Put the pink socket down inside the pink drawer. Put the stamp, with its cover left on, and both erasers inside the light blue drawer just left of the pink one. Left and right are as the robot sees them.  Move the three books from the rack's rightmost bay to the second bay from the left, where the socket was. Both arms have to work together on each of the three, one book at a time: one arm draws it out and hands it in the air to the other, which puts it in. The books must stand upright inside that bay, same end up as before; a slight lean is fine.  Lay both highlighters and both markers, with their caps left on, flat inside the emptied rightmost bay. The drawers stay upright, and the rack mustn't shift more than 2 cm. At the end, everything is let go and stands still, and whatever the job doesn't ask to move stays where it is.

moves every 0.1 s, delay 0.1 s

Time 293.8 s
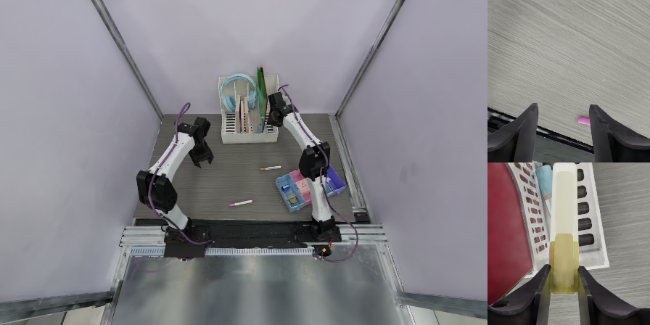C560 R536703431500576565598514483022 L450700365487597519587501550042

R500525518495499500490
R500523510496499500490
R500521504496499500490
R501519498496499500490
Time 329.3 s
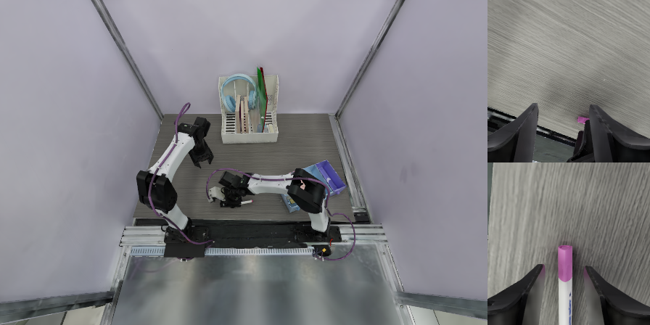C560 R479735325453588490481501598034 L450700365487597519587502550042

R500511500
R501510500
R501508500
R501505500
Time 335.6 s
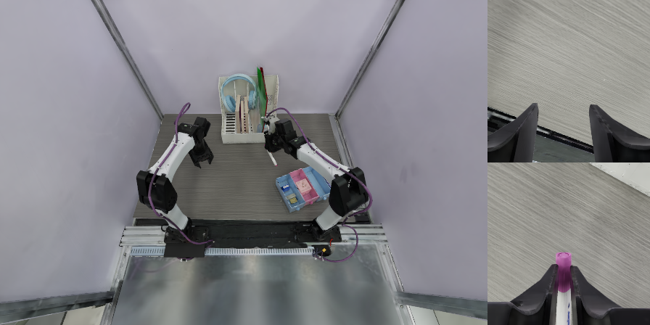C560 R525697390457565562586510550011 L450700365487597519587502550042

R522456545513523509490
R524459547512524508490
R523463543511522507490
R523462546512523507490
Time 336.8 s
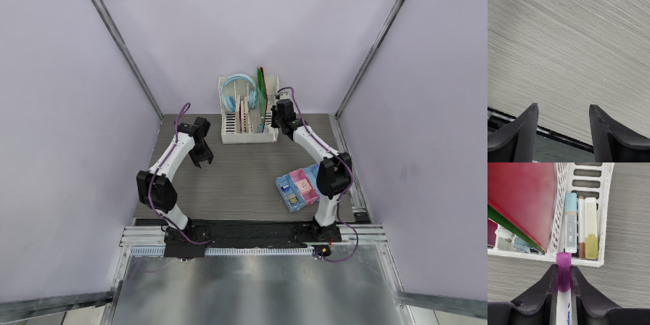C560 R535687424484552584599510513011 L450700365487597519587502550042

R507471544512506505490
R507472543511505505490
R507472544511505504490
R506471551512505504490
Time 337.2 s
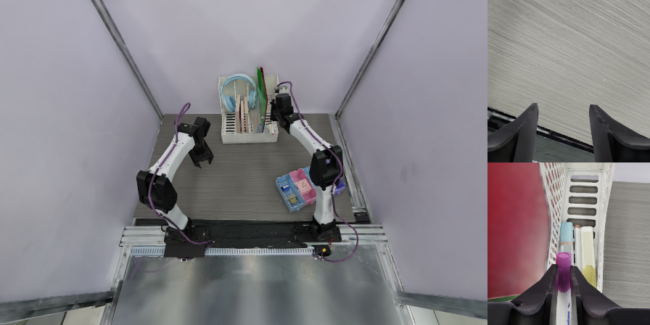C560 R534687436486548587599511510011 L450700365487597519587502550042

R505485548508504503490
R508499541504503502490
R509512527499502501490
R509517515497501501490
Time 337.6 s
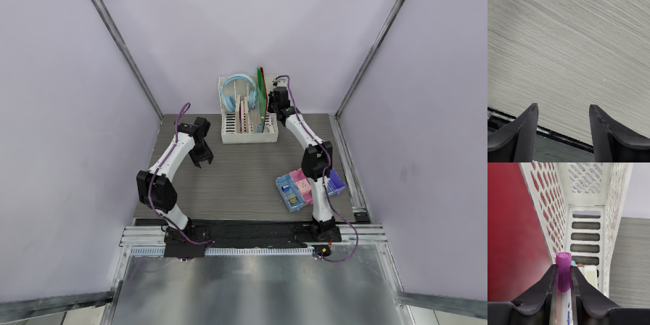C560 R533688451486543589599513509011 L450700365487597519587502550042

R509513506497501501490
R508505505499501502490
R508499505500501502490
R507500505
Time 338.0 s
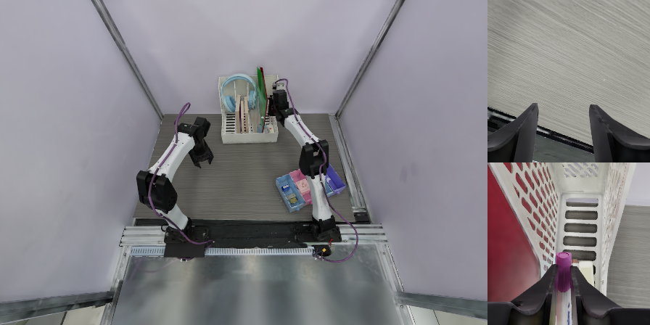C560 R534697452487549586599512508011 L450700365487597519587502550042

R508500505500502502490
R508499505
R509497505500502502490
R508497505
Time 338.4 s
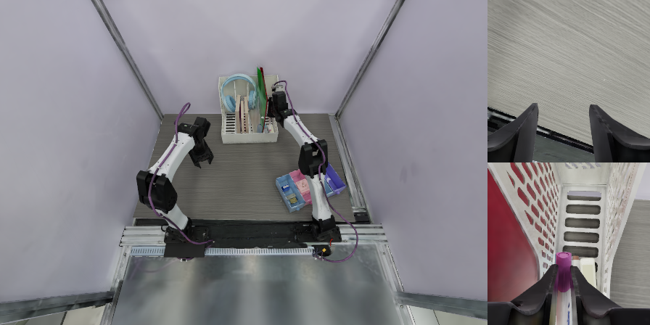C560 R533701452486551585599512509011 L450700365487597519587502550042

R508496505
R508495506501502502490
R508491506502502502490
R509490506502503502490
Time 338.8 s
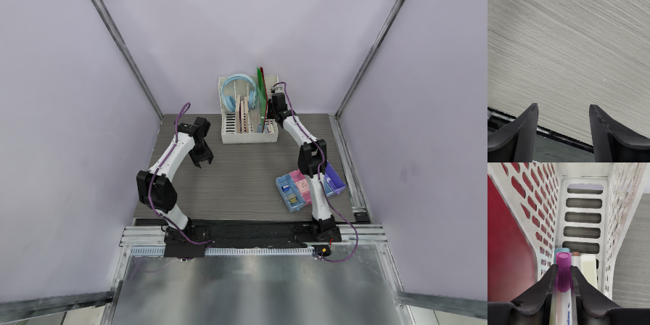C560 R533704452485553583599512510011 L450700365487597519587502550042

R508486506503503502490
R509482506504503503490
R509480507504503503490
R509480507505503503490
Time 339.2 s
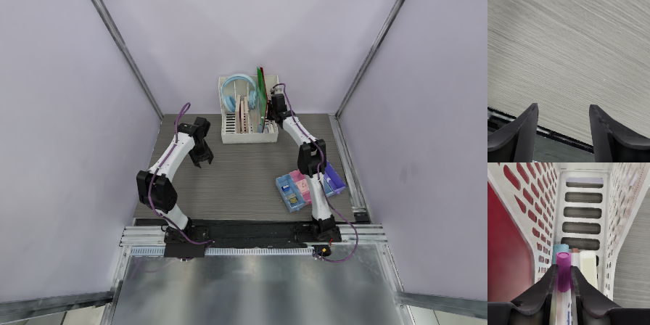C560 R533707452486555582599512509011 L450700365487597519587502550042

R507480506504502503490
R505483505504502502490
R502484504504501502490
R498488501503501502490
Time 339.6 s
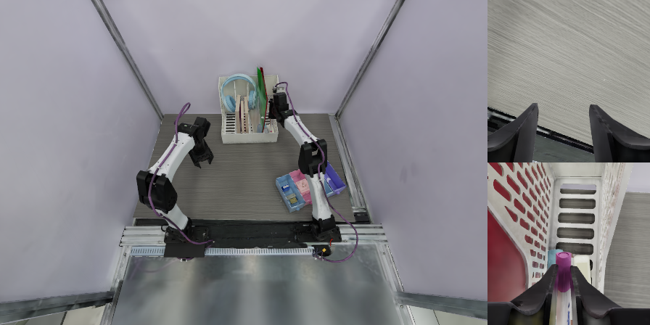C560 R536704453487553583599513508011 L450700365487597519587502550042

R499491500
R498491500
R498492500
R498493500
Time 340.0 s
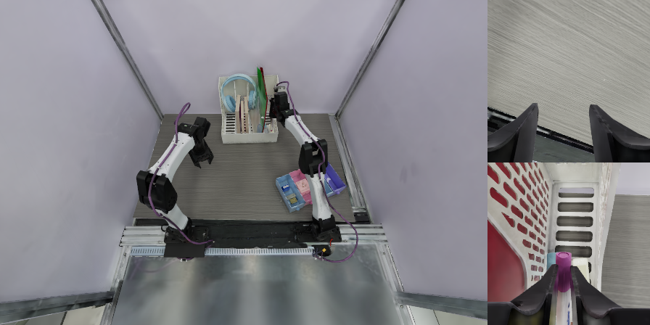C560 R536704454487553584599514507011 L450700365487597519587502550042

R499493499
R499494498
R499495498
R499496498
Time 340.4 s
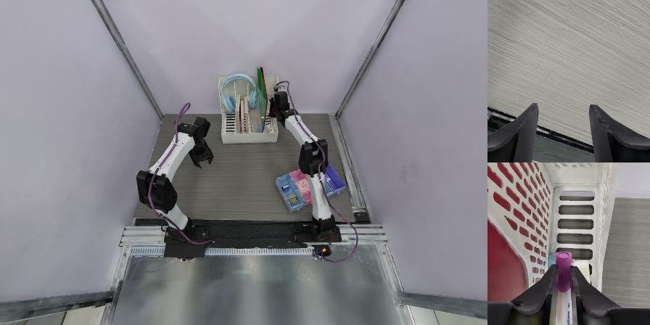C560 R536703454487552584599514507011 L450700365487597519587502550042

R499500498
R499504498
R499506499
R499506499
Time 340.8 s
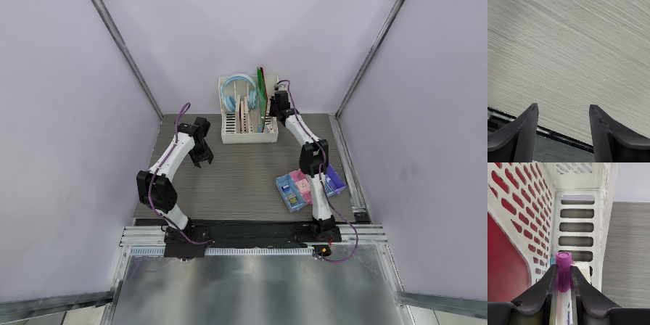C560 R536700454487550585599514507011 L450700365487597519587502550042

R499504500
R500504500
R501504500
R501504500
R501504500
R500508500
R500512499
R498521498498500500490
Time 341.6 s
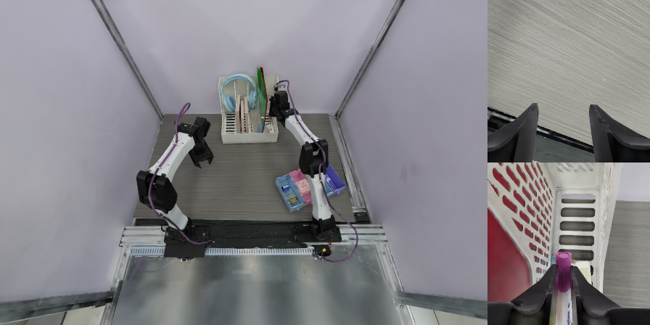C560 R536701454487551585599514507011 L450700365487597519587502550042

R497527498
R496525500
R496522502500500501490
R496518504
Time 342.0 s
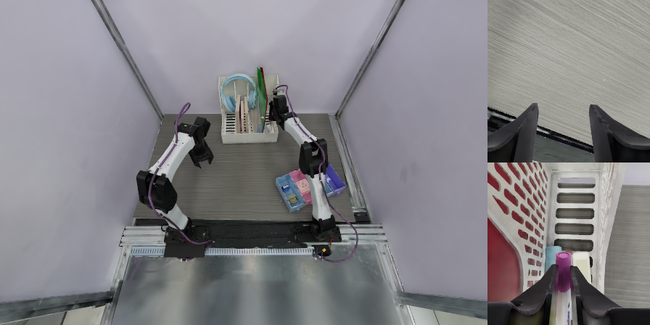C560 R536709452487554583599513507011 L450700365487597519587502550042

R497517505
R498522504
R499527503
R499526503
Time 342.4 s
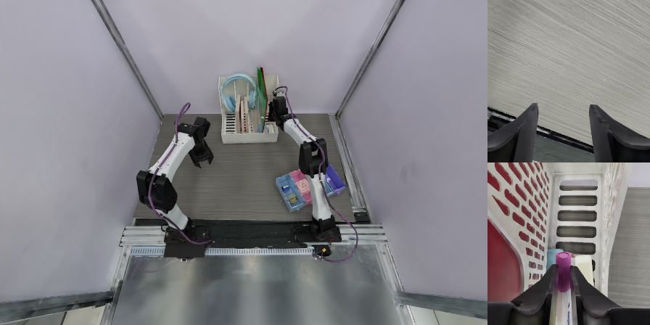C560 R535710453487552584599514507011 L450700365487597519587502550042

R499525503
R499526504
R499530503
R499531502
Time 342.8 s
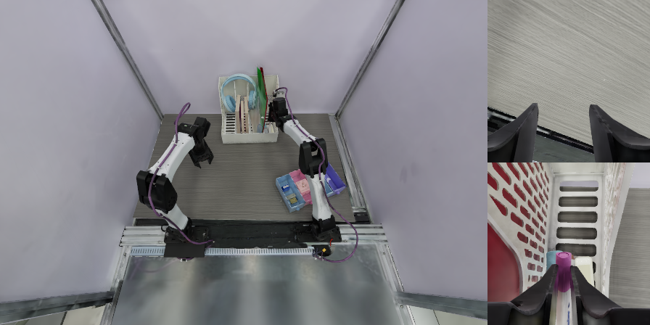C560 R535711453486551585599514507011 L450700365487597519587502550042

R499532502
R500533502
R500531501
R500530501
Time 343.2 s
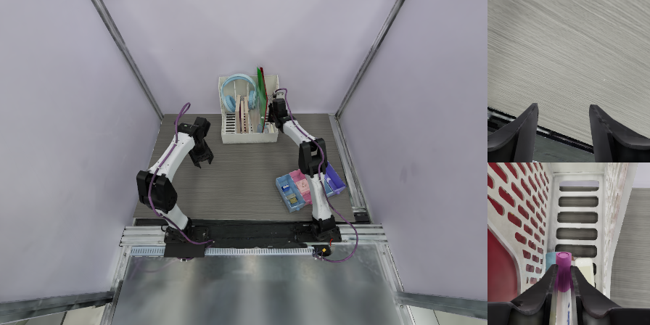C560 R535712454486550585599515507011 L450700365487597519587502550042

R500528500
R500526501
R500525501
R500526501
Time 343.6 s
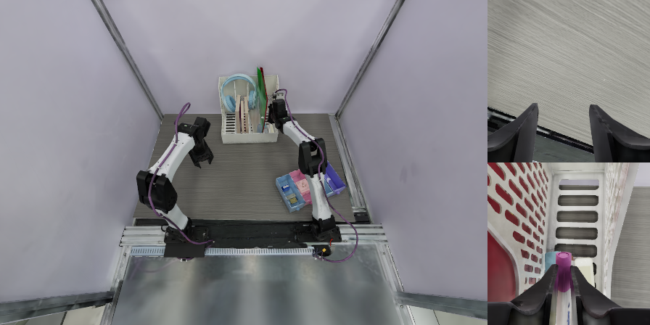C560 R535713454486550585599515507011 L450700365487597519587502550042

R500524500497500499490
R500517499
R500506499
R500495501
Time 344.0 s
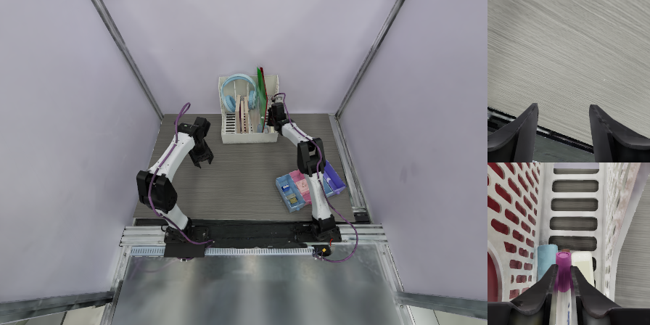C560 R535721453487554583599514506011 L450700365487597519587502550042

R500492502
R500494501
R500494501
R500495501
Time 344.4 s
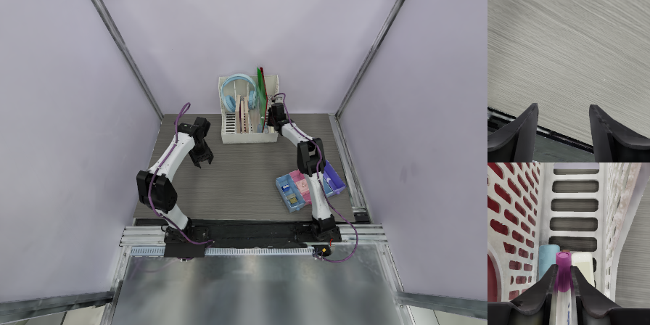C560 R535721453487553583599514507011 L450700365487597519587502550042

R500495500
R500495500
R500495500
R500495500
R500495500
R500495500501500500514
R500496500501500500510
R500496500501500500509
R501496500
R501497500
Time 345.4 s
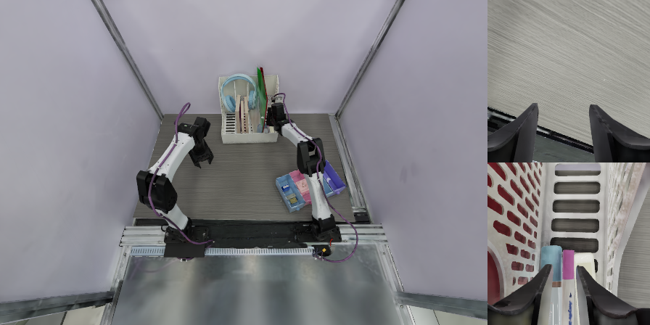C560 R535721454487553584599514507021 L450700365487597519587502550042

R501497500
R501497500
R501497500
R501497500
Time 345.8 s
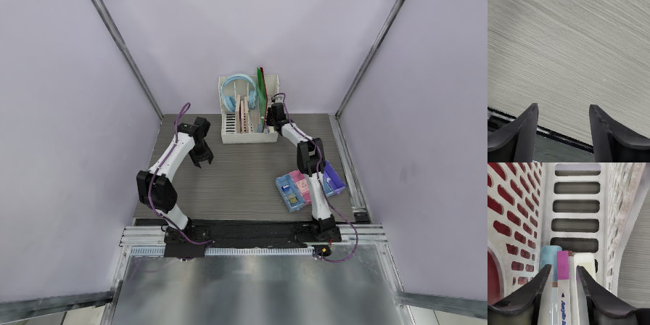C560 R535721454487553584599514507021 L450700365487597519587502550042

R501497500
R501493498
R501490497
R501480492
R501471489
R502465484
R502461481
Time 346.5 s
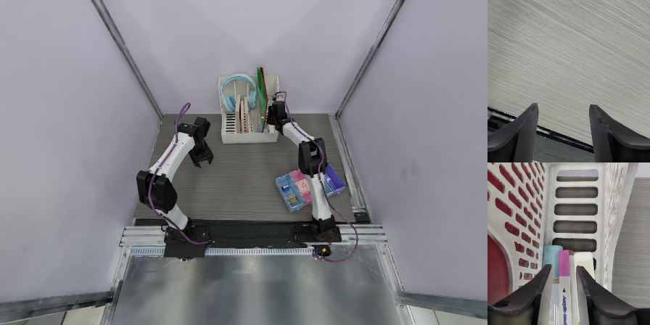C560 R535714452487551585599514507021 L450700365487597519587502550042

R501464474497500499500
R500470468496500499500
R499480460494499499500
R498487455494499499500
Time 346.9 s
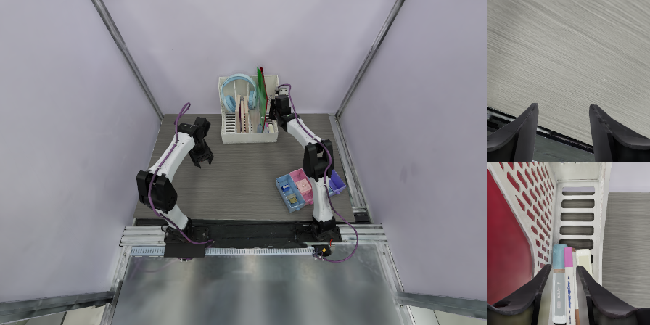C560 R536698447487548587599515507021 L450700365487597519587502550042

R498493458494500499500
R499494458495500499500
R499494458496501500500
R500495456495501500500
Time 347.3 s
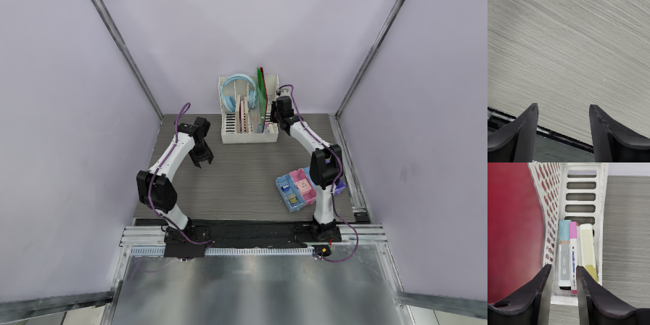C560 R536692434486549586599514508021 L450700365487597519587502550042

R502493455496501500513
R503492456497501500513
R504496456496501500510
R503502470495501500500
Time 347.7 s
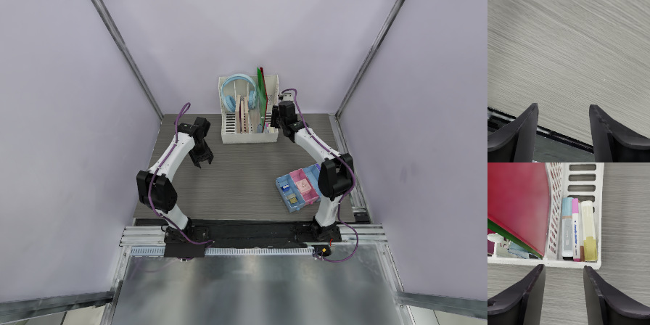C560 R537686422486549586599514508033 L450700365487597519587502550042

R503507475495501500526
R504512478494501499526
R506517475493501498519
R504513478494500499500
